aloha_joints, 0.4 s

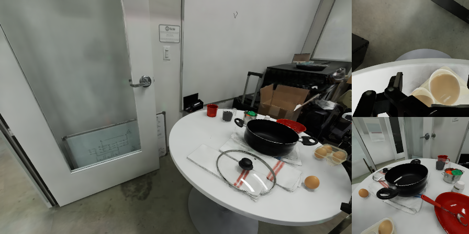R joints -49 37 5 -152 5 193 -78, 281 -265 44, 6 -4 -100, -46 88 -6, 84. Camera 338 711 516, 72 -52 -46, -58 -81 1
[-0.854, 0.646, 0.083, -2.646, 0.081, 3.366, -1.367, 0.99]

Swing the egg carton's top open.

[-0.919, 0.544, 0.144, -2.703, 0.062, 3.325, -1.350, 1.00]
